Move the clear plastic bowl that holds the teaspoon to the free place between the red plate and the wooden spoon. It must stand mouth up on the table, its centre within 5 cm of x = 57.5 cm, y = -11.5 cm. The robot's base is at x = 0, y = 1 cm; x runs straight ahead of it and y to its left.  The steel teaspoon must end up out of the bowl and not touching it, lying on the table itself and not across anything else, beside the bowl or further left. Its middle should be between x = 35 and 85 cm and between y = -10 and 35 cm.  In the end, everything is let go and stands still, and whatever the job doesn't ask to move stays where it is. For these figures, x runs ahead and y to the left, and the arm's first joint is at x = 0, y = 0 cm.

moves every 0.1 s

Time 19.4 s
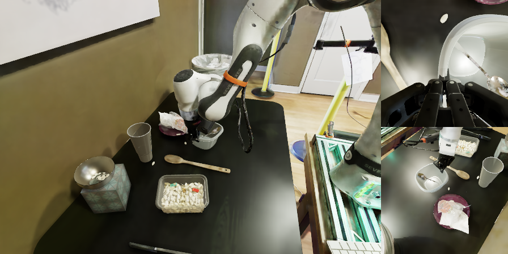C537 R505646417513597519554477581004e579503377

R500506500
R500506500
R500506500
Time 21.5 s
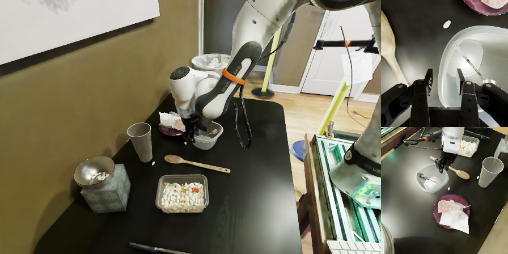C537 R502642418514597520545476586039e579502377

R513462510489478490500
R517474516488478490500
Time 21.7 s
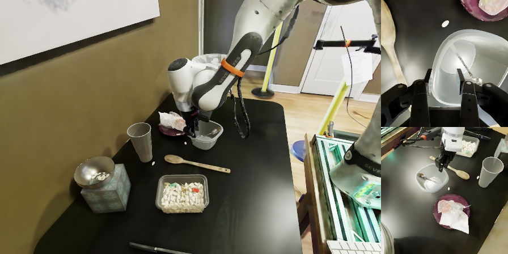C537 R503637420516597518534477591039e582500378

R518484518487477490500
R518492517487477489500
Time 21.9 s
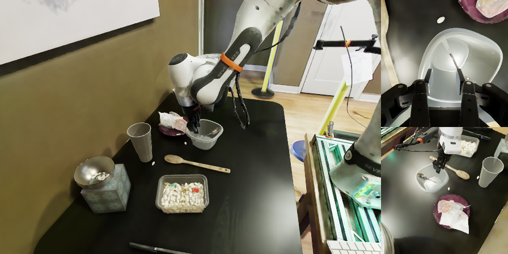C537 R506635425519597516523480595039e583500380

R516496515486477489500
R514504513486477490500
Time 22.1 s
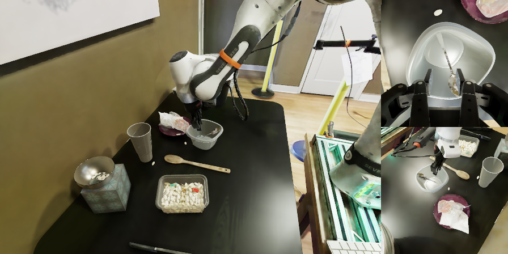C537 R509635428522597514511484598039e584501383

R513510512486477490500
R513519510486477490500
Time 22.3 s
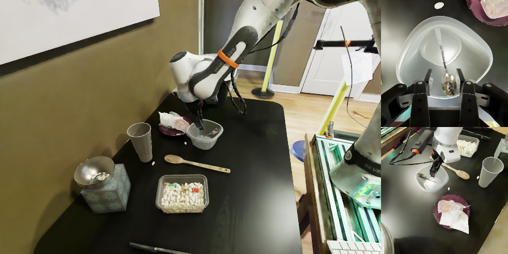C537 R511637431526596511499489599039e583503385

R514526508486477490500
R509519503489484493500
